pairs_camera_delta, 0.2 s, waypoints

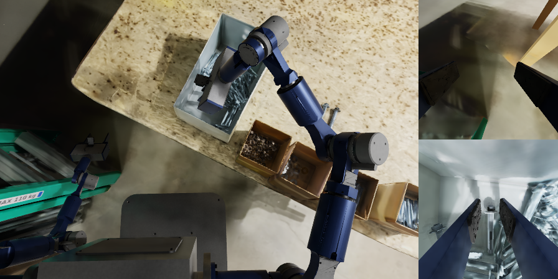R -15 -134 755, -31 10 95, 33 -92 21, 27. L -578 -16 1294, -3 -59 81, 100 -2 2, 86. Base. Camera 735, 0 -22 -97

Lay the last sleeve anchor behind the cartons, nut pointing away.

R: position x=+0 y=+2 z=+2 grip=+1 | L: position x=+0 y=+0 z=+0 | base forward=+0 left=+0 turn_left=+0.0
